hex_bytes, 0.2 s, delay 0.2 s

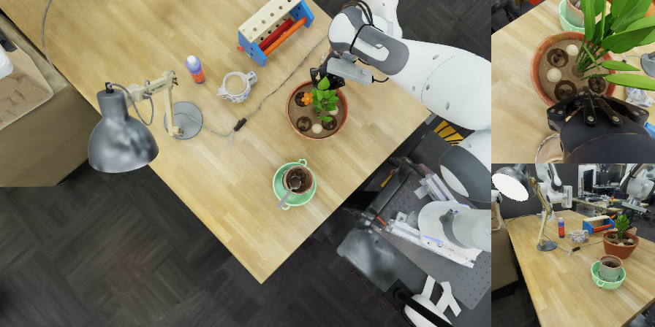R 242 945 328, -31 83 -47, -95 -23 22, 0. Camera 1051, 0 100 9, 100 0 0

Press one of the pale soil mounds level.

8557E16F87CC7A37C8FFF
